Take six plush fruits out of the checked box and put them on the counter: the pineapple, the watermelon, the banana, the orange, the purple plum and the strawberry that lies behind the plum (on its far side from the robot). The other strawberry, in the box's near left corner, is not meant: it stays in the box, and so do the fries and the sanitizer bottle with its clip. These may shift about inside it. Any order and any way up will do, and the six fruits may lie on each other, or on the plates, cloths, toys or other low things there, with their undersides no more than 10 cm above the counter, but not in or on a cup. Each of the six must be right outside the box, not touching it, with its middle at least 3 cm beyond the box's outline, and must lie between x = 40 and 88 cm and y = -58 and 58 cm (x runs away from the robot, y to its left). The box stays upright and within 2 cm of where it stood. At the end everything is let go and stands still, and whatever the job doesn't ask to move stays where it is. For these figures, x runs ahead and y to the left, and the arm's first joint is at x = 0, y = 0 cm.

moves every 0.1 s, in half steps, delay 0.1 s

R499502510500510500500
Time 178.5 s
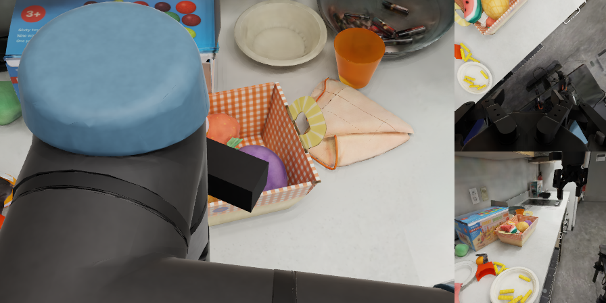C555 R484621292499600497590500456085

R496504523499522503500
R491512550498550505500
R487518571498572505500
R483526594498594508500
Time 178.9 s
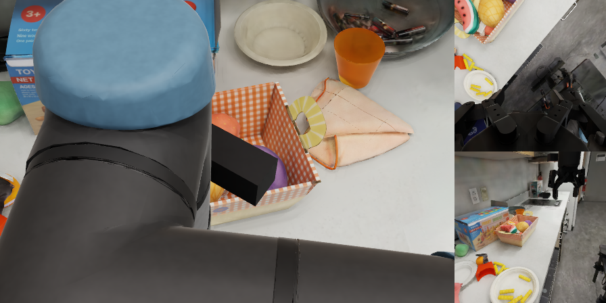C555 R483622300496600498576502435085

R483528601498600508500
R483532605499604510500
R482534604498604508500
R481536602496604509500
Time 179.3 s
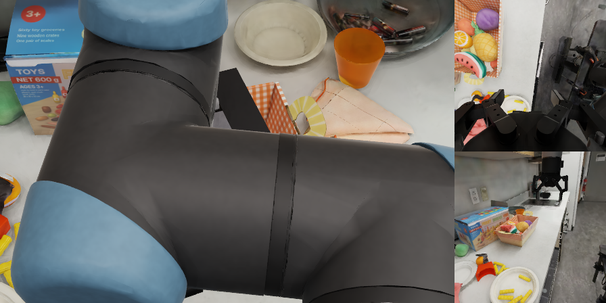C555 R480627318490599502522504403085

R481536602496606509500
R482538604497606511500
R481538602499604510500
R481542602499604510500
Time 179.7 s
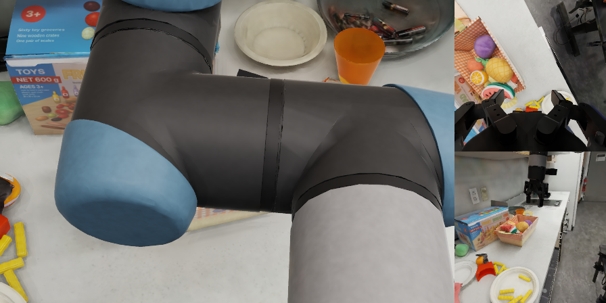C555 R477633337487599508457502410085

R482542599498604508500
R483546598496604509500
R483544598496604509500
R484544591498596508500
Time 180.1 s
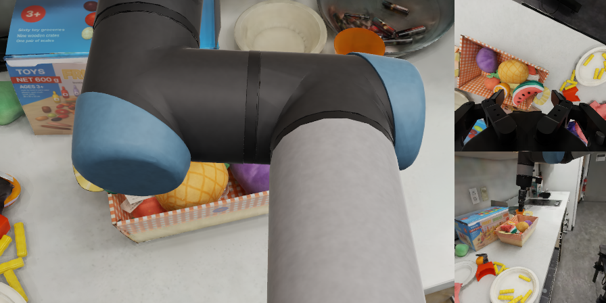C555 R474641355489598515411497455085

R485540581497586506500
R489532554498560505500
R491522537497540504500
R494512515498516501500
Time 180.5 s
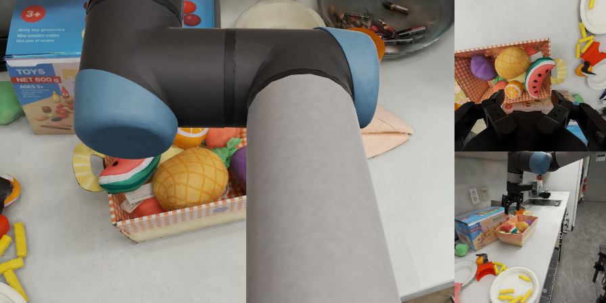C555 R472646367492598518400493496085

R497508506498506501500
R499504498
R498504496
hold
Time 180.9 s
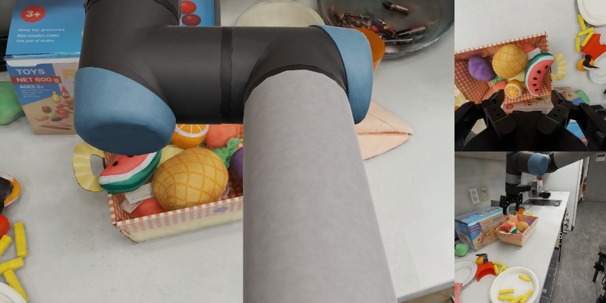C555 R472647368492598518400493499085

R499504498
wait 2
R490510503499502498491
R482520510496504497491
R474554519493510495472
R472580524488516495480
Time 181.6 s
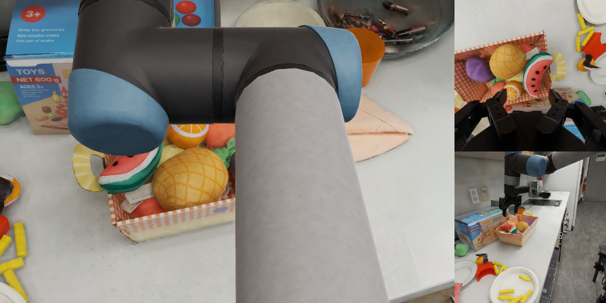C555 R470650369494599516400494501074

R479592521490514494482
R490582515494508497500
R498562508
R498550505
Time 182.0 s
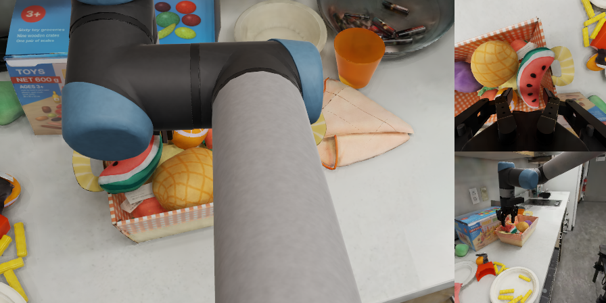C555 R467665372498599512400497508056

R497532504
R496524502
R498514501500500500496
R498510501
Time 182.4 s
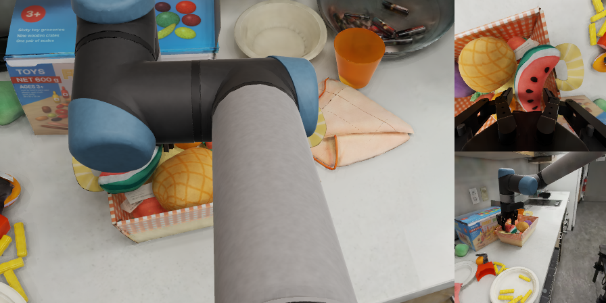C555 R467669372498599512400497508056

R500504500500500500460
R499500498500500500460
R499500498500500500460
R500500500500500500460
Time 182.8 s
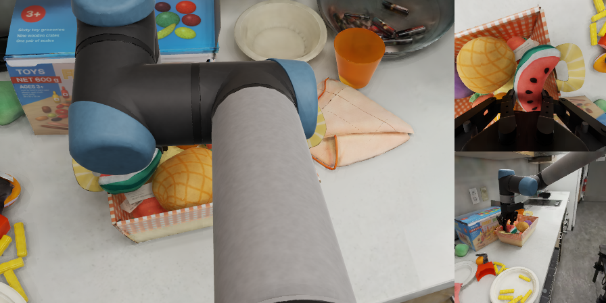C555 R467669372498599512400497508040

R500500500500500500460
R500500500500500500460
R500484500
R500468500
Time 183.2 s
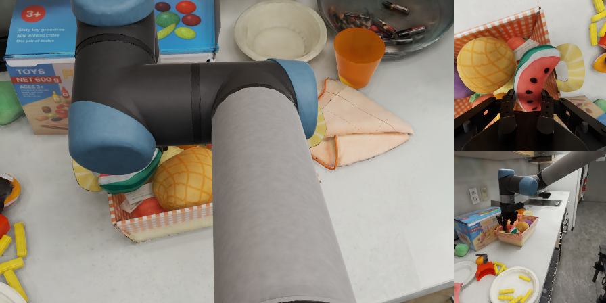C555 R467669372498599512400497508040

R498430492
R494406485501498497490
R479402441503494494490
R466418405503488489490
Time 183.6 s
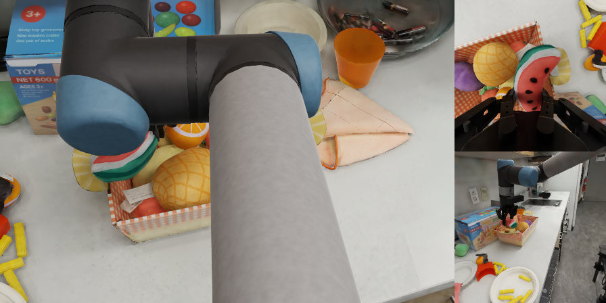C555 R466656369499599512400498506040

R454442368506484485490
R453454361506480483490
R453494361507480480490
R455522369506480481490
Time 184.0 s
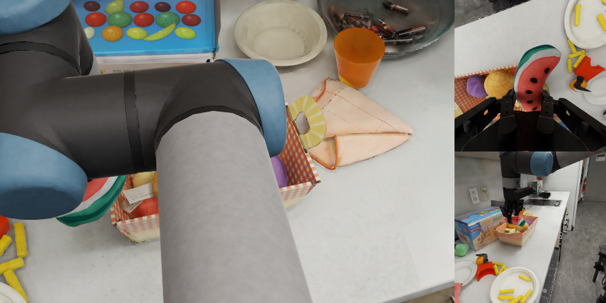C555 R458648345507599515400508495040

R467580406506482481490
R478614435506482483490
R491638471504486486490
R495636482504488491490
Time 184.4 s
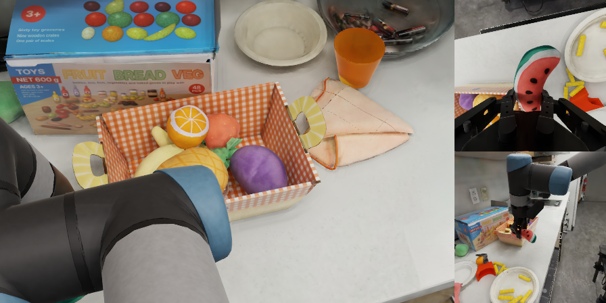C555 R453666331516597520403519485040

R498610496502494495490
R499586498
R500552500
R500536500
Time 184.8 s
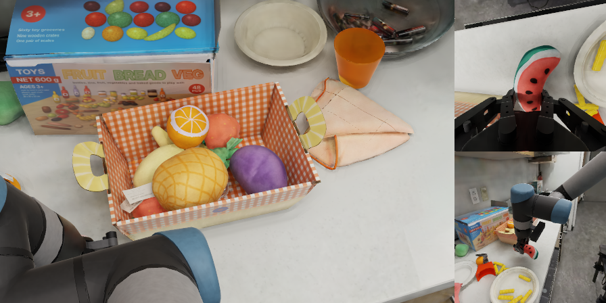C555 R453682330518596521404522483040

R500516500500500500520
R500510500498500501520
R499504498498500501520
R500504500500500500513
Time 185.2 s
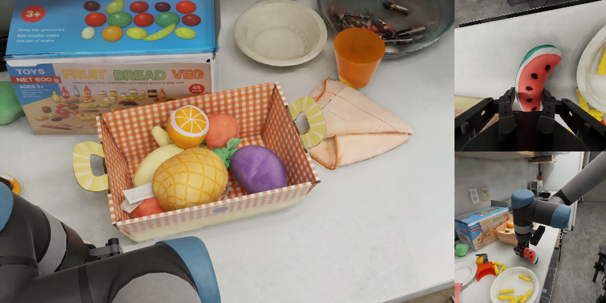C555 R453684330518596520404521483059

hold
hold
hold
hold
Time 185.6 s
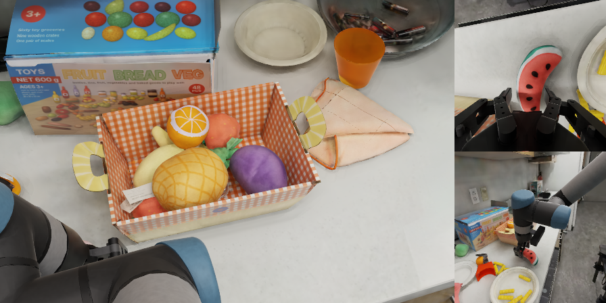C555 R453685330518596521404522483060

R499482498
R498466496
R494418494501502502500
R492384493
R495348503503510505500
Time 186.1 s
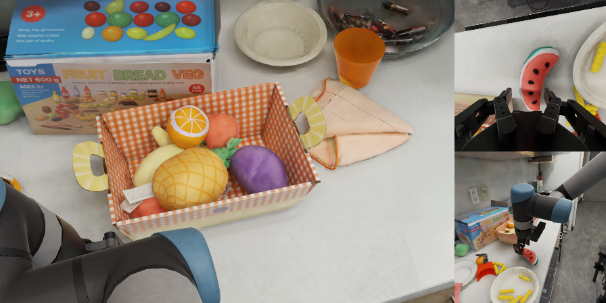C555 R452673329518596520404521484060

R501342511504516507500
R524368548506522511506
R545402578508522510506
R571460616508524510512
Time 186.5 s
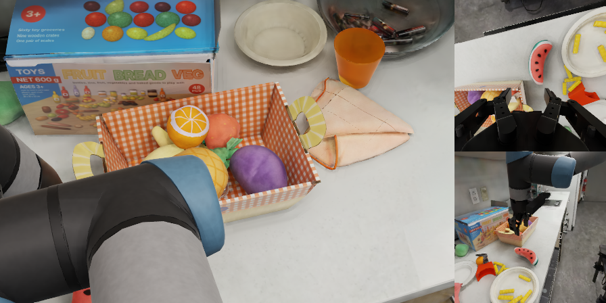C555 R454652334516597521402517493063

R580492629506526511506
R587526637505526513506
R586534635507526512500
R577542624505520509500
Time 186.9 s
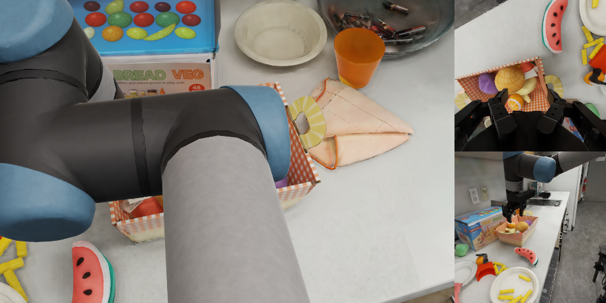C555 R470652359512597522401509511072

R572542613504518507500
R549538576502510504500
R531532549504508503500
R512516518
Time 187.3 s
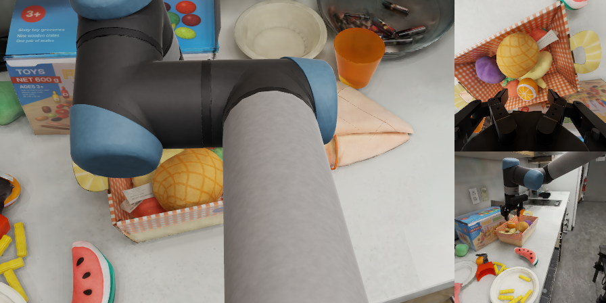C555 R479659374511597523402506519072

R508506510
R504498503
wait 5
R501512502499502503500
R505524504500504504500
R505544509501508506500
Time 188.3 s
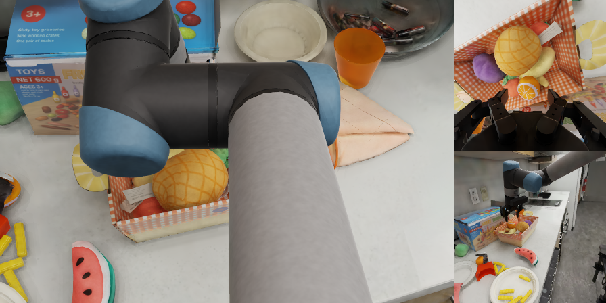C555 R480661376510597524402505520072

R506554511504510507500
R504554511501506506500
R505546509
R503532505
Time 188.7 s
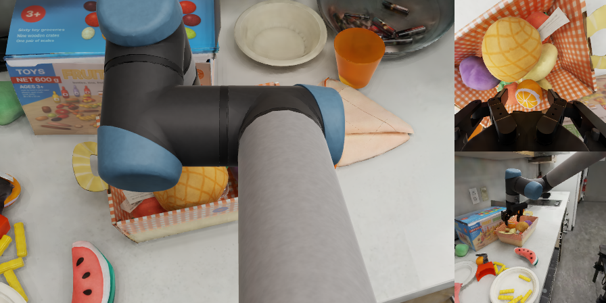C555 R481669378507597525403501524072

R501522502
R500512500500500500486
R500510500500500500486
R501504497500500500460
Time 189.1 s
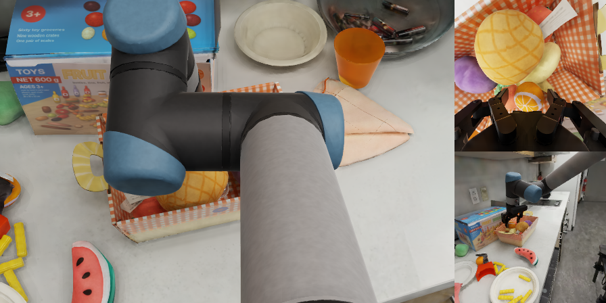C555 R481672379507597525403501524058

R501500497500500500460
R501500497500500500460
R499500498500500500460
R499502498498500501460
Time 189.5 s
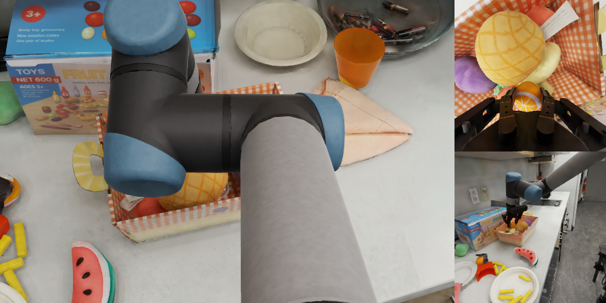C555 R481672379507596525403501524043

R501502497497500499460
R501482497
R501464497
R509424479
